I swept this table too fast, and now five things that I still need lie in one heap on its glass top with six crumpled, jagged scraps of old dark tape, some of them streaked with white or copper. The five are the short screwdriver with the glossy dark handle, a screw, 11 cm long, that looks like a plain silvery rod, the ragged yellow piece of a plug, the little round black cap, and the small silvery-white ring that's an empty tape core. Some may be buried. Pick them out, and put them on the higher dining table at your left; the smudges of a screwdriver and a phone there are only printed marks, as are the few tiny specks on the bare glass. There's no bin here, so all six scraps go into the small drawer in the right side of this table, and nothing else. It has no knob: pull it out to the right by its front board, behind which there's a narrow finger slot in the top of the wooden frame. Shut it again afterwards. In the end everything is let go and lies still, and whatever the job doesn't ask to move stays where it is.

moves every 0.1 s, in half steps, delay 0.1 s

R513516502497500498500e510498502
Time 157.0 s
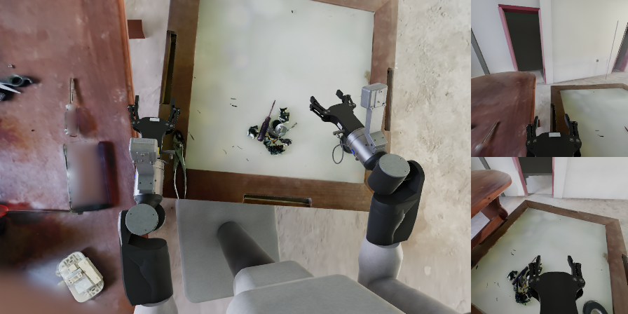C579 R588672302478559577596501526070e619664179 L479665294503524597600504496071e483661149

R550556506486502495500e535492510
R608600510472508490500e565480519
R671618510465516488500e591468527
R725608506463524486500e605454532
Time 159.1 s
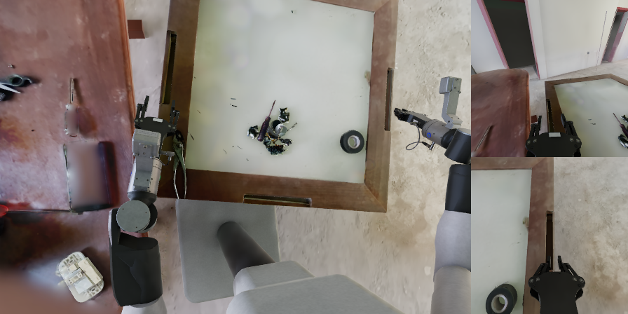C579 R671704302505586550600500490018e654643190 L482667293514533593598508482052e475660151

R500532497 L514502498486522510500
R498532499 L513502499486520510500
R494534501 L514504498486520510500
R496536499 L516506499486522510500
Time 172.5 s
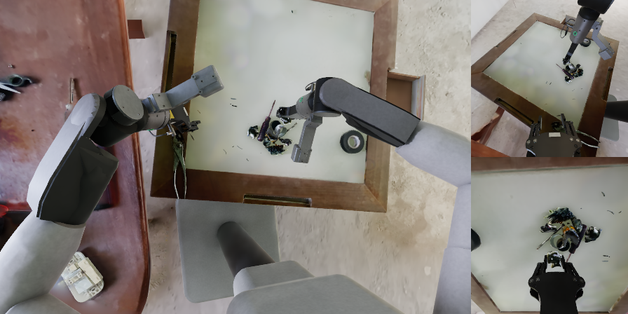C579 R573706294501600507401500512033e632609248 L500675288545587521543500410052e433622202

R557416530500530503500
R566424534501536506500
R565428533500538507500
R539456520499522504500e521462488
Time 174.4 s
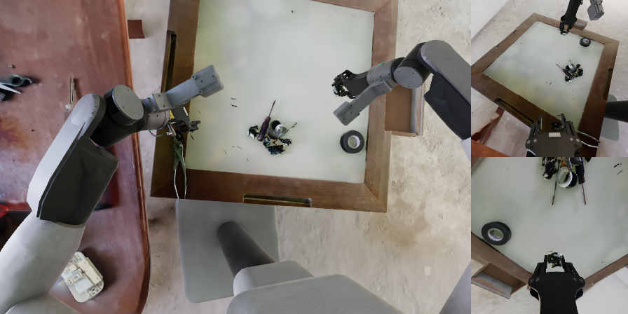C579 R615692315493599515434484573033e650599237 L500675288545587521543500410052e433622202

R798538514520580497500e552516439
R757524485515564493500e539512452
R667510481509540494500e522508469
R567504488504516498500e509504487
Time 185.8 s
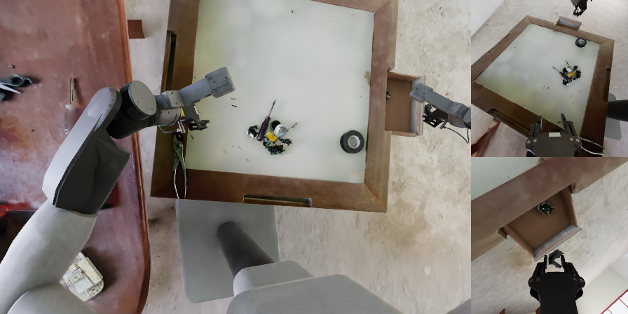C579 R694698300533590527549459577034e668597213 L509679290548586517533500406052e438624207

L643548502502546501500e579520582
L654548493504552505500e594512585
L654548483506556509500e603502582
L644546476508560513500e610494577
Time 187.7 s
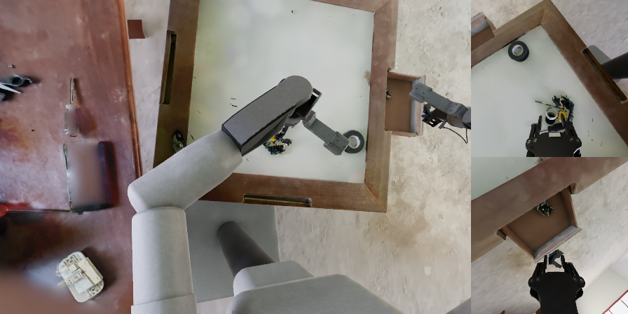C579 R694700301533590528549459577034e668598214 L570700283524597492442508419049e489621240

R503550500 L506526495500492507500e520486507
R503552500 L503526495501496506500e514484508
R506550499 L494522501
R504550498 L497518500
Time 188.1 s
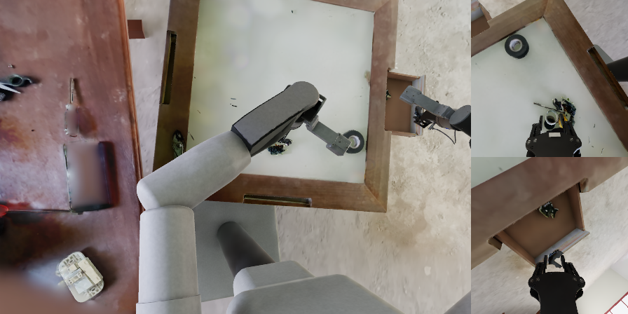C579 R695709302533590528549459577034e665602218 L571705282520598493445506417045e492620241

R503550500 L501518498
R502552501 L501516498
R503550502 L501514498e508492503
R501530498497500500514 L501510498500500500495e505490503
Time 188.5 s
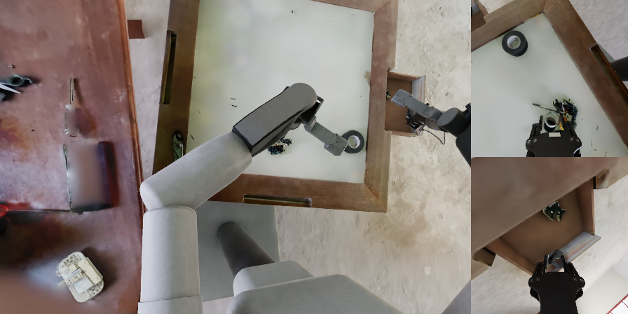C579 R696719302533590527549459577034e662607222 L571708282520598493445505416045e493621240

R500512497498500499514 L496502502500500503495
R500502500498500499510 L500500500500500500490
L501500498498500499490
L500500497498500499490
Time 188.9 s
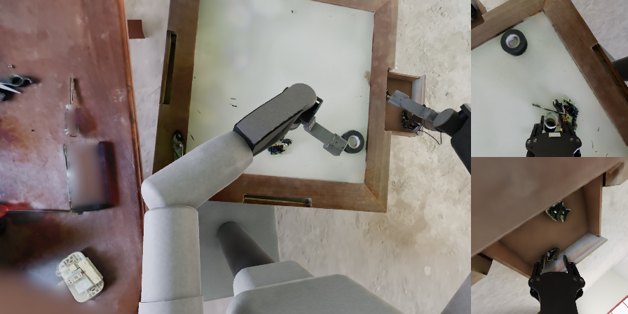C579 R696721302533591526549460577048e660609224 L571709282520598493445505416038e494619241

L498500499500500500490
L501500498500500500495
L501500498500500500495
R498478499 L500486500500500500495
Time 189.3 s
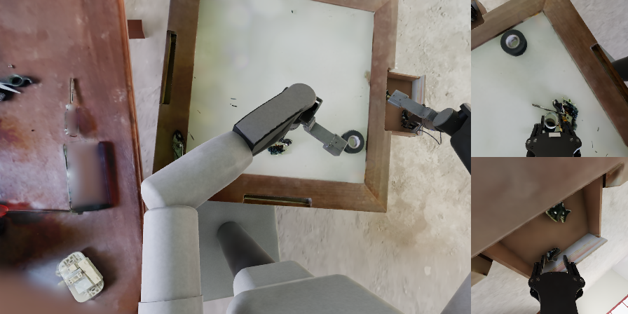C579 R696721302533591526549460577048e660608224 L571709282520598493445505416037e493619241

R497454498 L500472500500500500505
R496424499 L498450503
R495406497 L495438504500498500500
R482408495505504513500 L469430513500488497500
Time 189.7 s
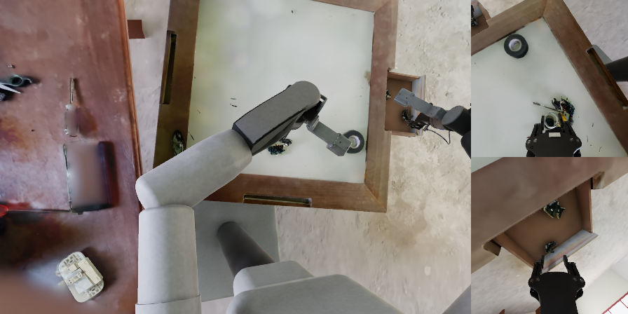C579 R695711301534591525548461578048e664603219 L570702281520598493446505416037e490616242

R467420491506508526500 L444430517501478496500e427450507
R471438489504510525500 L433440519500476497500e423448502
R477454494504510522500 L439452518501482498500
R479468492503508520500 L452462513501486498500
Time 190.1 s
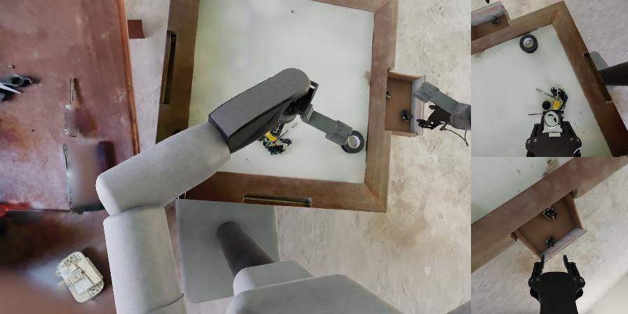C579 R690697298521595525558468575048e669597210 L560689284523597494458505409037e479608243

R490480498504504512500 L473476508501492498500
R490484498503502510500 L479478505501492498500
R488482496500504510500 L478478504498492499500e478468499
R488484496500504510500 L477478508500492497500e481464499
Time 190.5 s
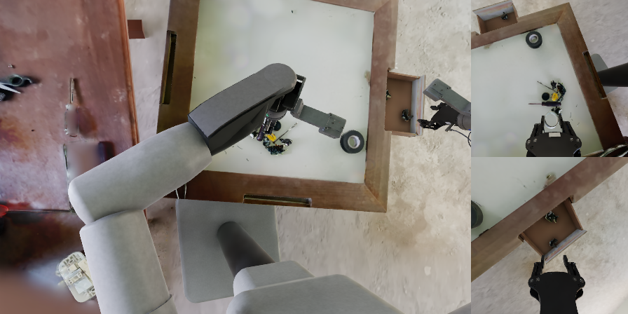C579 R687693297513596525563472572048e670596207 L554684285525597496465505406037e472605241

R491486499501502508500 L478484511502494501500
R492488497503502507500 L481488506502494501500
R491490499503502507500 L486490502
R494490498501502506500 L488490504500496500500
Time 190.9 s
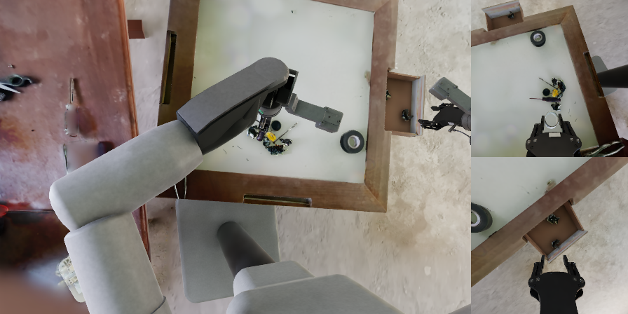C579 R685691296508596526566475571048e671595205 L550681286525597497469505405037e469601241

R494490498501502506500 L490488503
R494490498501502506500 L489486502500496497500e491478499
R496492499 L492490501e491476499
R497496500 L491496506
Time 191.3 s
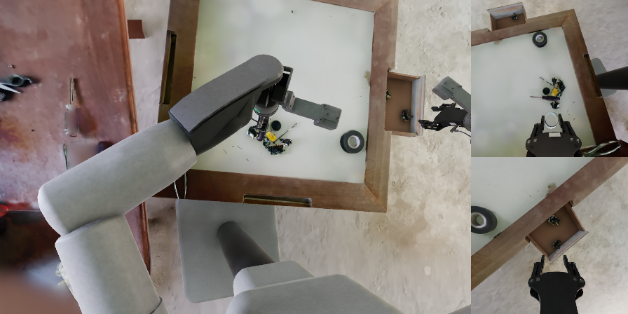C579 R684690295505597526567478570048e671595204 L549679286527596497472505404037e467599240

hold
hold
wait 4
L482500512498494499500e491500496
L432494541495480494500e463500484
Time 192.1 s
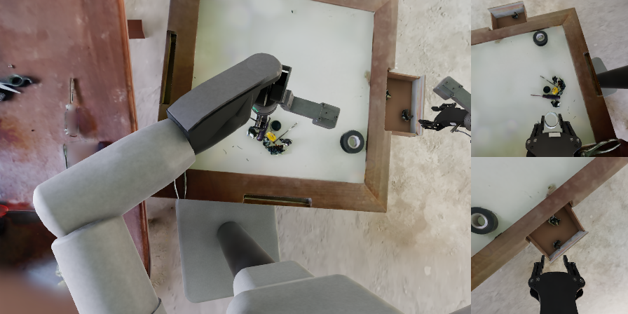C579 R684689295505596526568478570048e671595204 L548679287527596497472505404037e465597240

L360488578491460484500e426500463
L293478604493444475500e399500442
L237470604495434472500e389500422
L203460582502430470500e390498406
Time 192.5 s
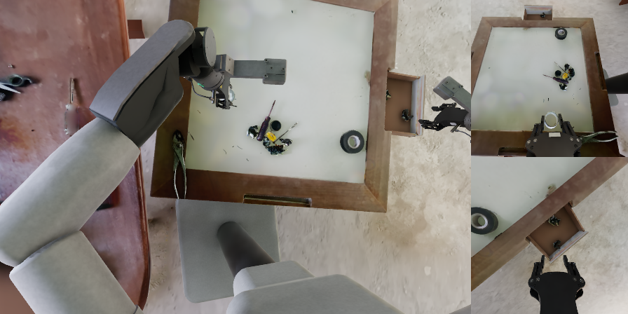C579 R684689295505596526568478570048e671595204 L517675302540592502501501400037e451597231

L189454553508430471500e400496398
L208454520513438478500e420496402
L263458497514452483500e442498415
L353474487510470490500e466500447
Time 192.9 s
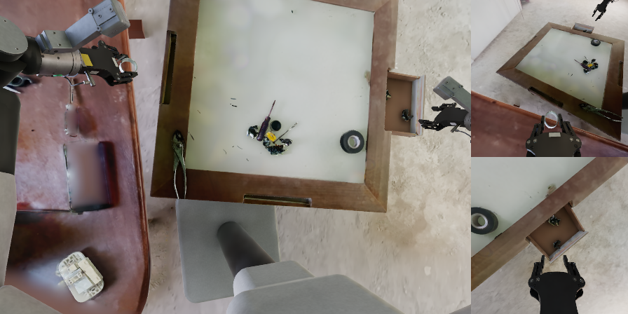C579 R684689295505596526568478570048e671595204 L459666312551581529545503411037e433596214

L440490492502488497500e486500478
L490498498
hold
hold
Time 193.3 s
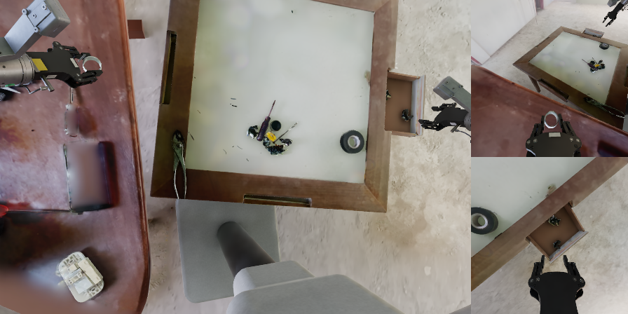C579 R684689295505596526568478570048e671595204 L446663311551579535553504415037e430596208

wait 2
R481500509500498500500e497500508
R434506532499488502500e491502530
R359514558497472505500e478504563
R291524568494460508500e461506590
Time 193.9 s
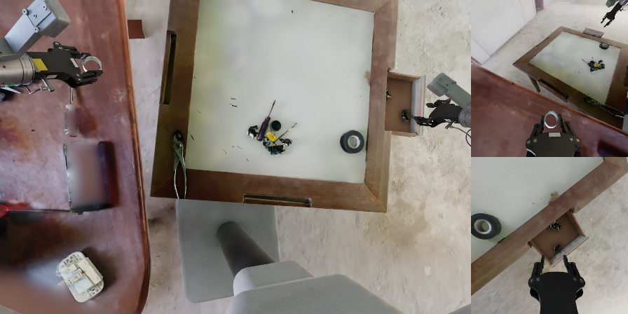C579 R675690300503597526564479574048e669595209 L446663310551579535553504415037e430597208

R237530558493452510500e445510606
R201536530490446510500e428516613
R178538492488442511500e411520613
R177536452488440511500e399524605
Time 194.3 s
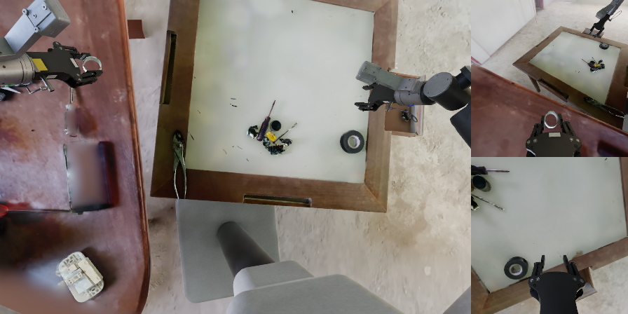C579 R630694309490597521542485589048e661597226 L446663310550579535553504415037e430597208

R195530416486442510500e394526592
R232522390486448510500e395526573
R282514386489456509500e406524554
R343510400491466506500e426518536
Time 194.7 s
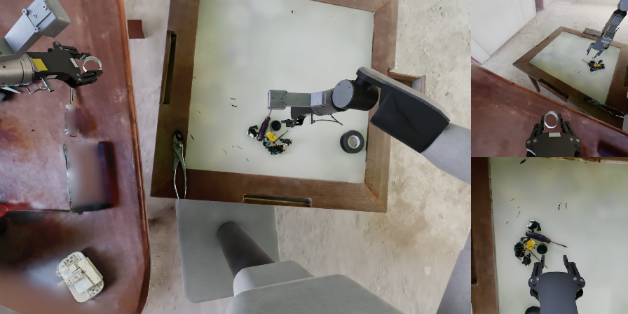C579 R564700293477597504502496600048e639602245 L446663310550579535553504415037e430597208

R407506435493478503500e453512521
R462504471497492500500e480506508
R493504493
R500502497
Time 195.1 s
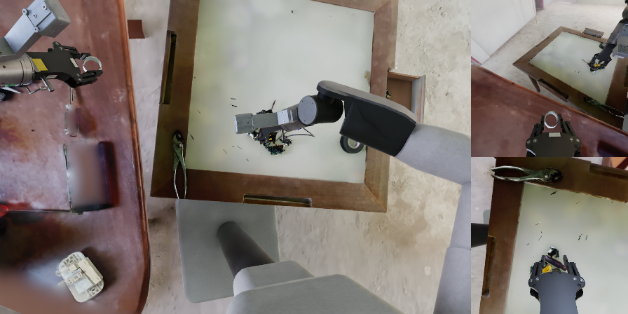C579 R547700282475597498490500599048e630604250 L446663310550579535553504415037e430597208

R500502497
R500502497
R500502497
R500502497
R500502497
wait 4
R500516500500500500509 L500518500
R500530500499500502509 L500536500
R500538500500500500505 L501548498
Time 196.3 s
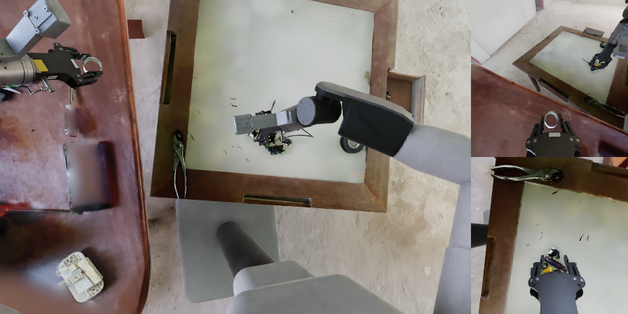C579 R547703281474597497490500599053e629605250 L446665311550579535553504415037e430597209

R500538503 L501550498
R497530500 L501546498
R499524502 L501542498
R499520502 L501532498
